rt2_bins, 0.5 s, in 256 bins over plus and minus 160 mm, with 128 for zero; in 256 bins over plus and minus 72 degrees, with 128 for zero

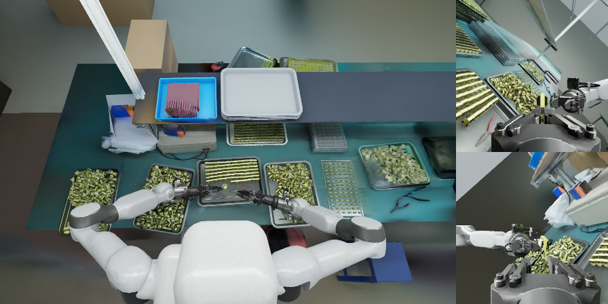R 336 -117 196, 26 97 -3, 67 -20 -71, 29. L 364 -28 189, 12 -99 -12, -68 -17 71, 7. Camera 67 -36 1339, 40 -2 -92, -2 -100 2

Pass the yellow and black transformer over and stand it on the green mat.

0 119 155 157 160 150 109 172 100 116 163 92 153 143 250
